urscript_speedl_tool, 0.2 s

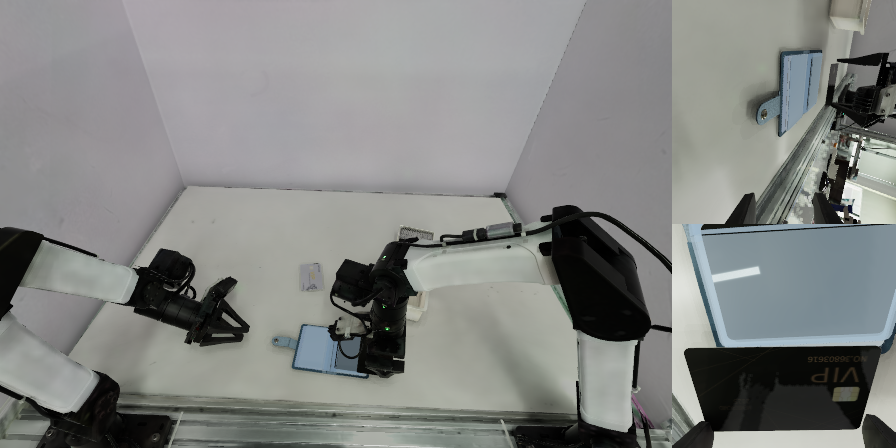R 109 620 337, 6 100 -2, 18 1 98, 84. L -185 599 366, 88 47 -7, 47 -88 -3, 33. Camera 664, 1 65 76, 100 -2 0

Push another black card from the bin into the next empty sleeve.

speedl(in_tool([0.115, 0.020, -0.010, 0.00, -0.12, -0.05]), a=5) # right
rq_move(56) # right
speedl(in_tool([0.000, 0.000, 0.000, 0.00, 0.00, 0.00]), a=5) # left
rq_move(164) # left
